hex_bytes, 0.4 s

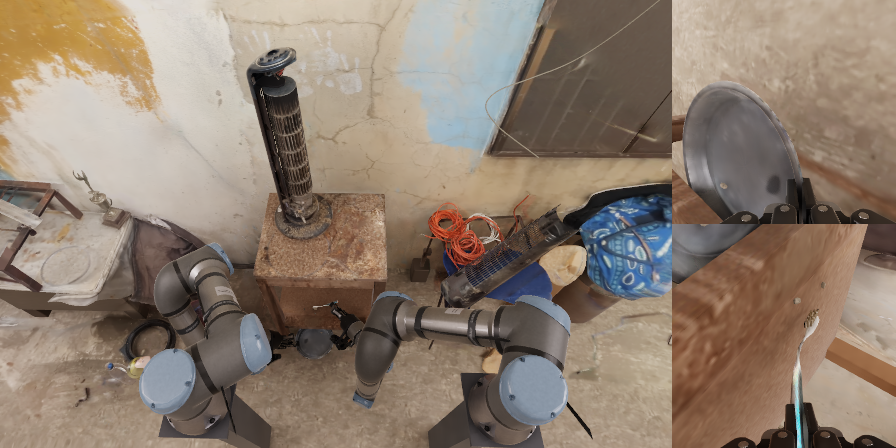R -53 1558 657, -51 41 76, -58 -81 5, 8. L -210 1644 526, 63 77 12, -76 64 -13, 7. Camera 1149, -2 83 56, 100 3 0

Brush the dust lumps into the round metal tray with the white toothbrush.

8157D080D800800800FFF800800800800800800FFF
